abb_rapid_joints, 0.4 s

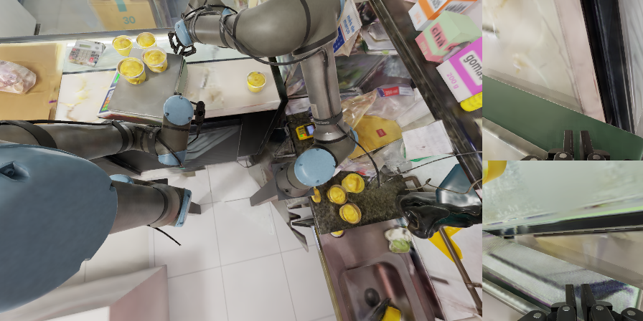R joints -57 -136 -73 -52 129 45, 641 141 79, -22 58 -78, -24 -81 -54, 10. L joints -109 -86 -154 -2 113 87, 343 152 87, 54 20 -82, -83 24 -50, 9. Camera -113 -3 746, 29 -12 -95, -15 -99 7
T_ROB_R: MoveAbsJ [-57.3,-136.2,-72.9,-52.0,129.1,45.3], vmax, fine, tool0;
T_ROB_R: g_MoveTo 9.7;
T_ROB_L: MoveAbsJ [-109.5,-85.5,-153.6,-1.6,113.2,87.1], vmax, fine, tool0;
T_ROB_L: g_MoveTo 9.3;

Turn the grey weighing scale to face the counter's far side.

T_ROB_R: MoveAbsJ [-56.5,-134.5,-75.7,-49.7,127.8,49.7], vmax, fine, tool0;
T_ROB_L: MoveAbsJ [-105.8,-80.9,-155.3,-4.6,110.2,93.2], vmax, fine, tool0;
T_ROB_L: g_MoveTo 9.5;
